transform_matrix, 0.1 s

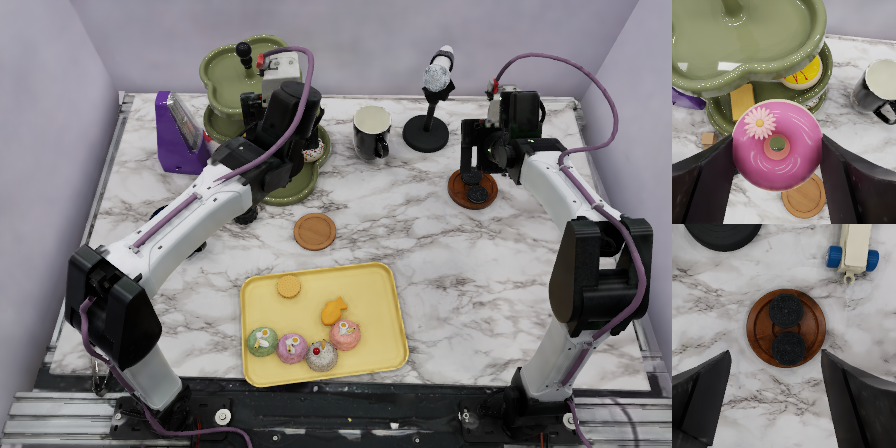R 477 -275 132, 71 4 -70, 5 -100 0, 74. L 437 115 277, 91 13 -38, 14 -99 -1, 64. Camera -165 16 955, 51 0 -86, 1 -100 0
right matrix: 0.704 0.053 0.708 0.477 0.038 -0.999 0.037 -0.275 0.709 0.001 -0.705 0.132; gripper: 0.074
left matrix: 0.380 0.139 0.914 0.437 0.045 -0.990 0.132 0.115 0.924 -0.009 -0.383 0.277; gripper: 0.064

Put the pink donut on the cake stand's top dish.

right matrix: 0.704 0.054 0.708 0.477 0.038 -0.999 0.039 -0.275 0.709 0.000 -0.705 0.132; gripper: 0.075
left matrix: 0.286 0.199 0.937 0.479 0.058 -0.980 0.191 0.124 0.957 0.000 -0.291 0.317; gripper: 0.023
